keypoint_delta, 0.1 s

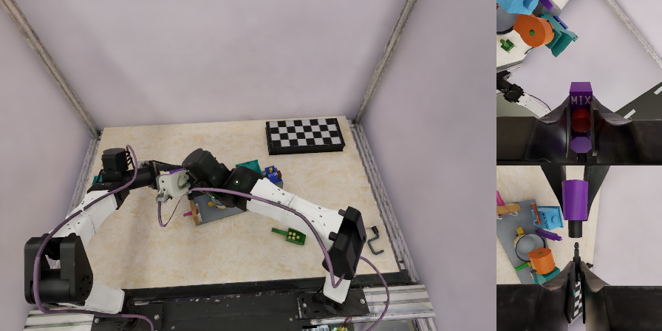R -133 693 449, -54 62 57, -10 -72 68, 9. L -204 734 480, 84 31 45, -10 -72 68, 24. Camera 983, 0 83 56, 100 0 0

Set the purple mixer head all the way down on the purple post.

R496500499497494505499507492 L500500500502517484497483517
